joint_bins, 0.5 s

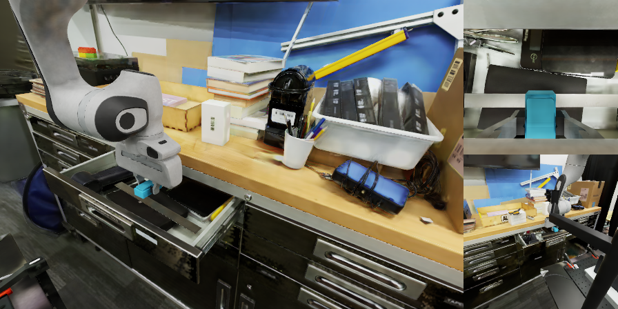R joints 5 43 0 -125 0 165 48, 506 49 282, -6 0 -100, 4 -100 0, 31. Camera 195 -383 647, 76 45 -46, 53 -84 6

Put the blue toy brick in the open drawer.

128 141 128 135 128 134 128 80
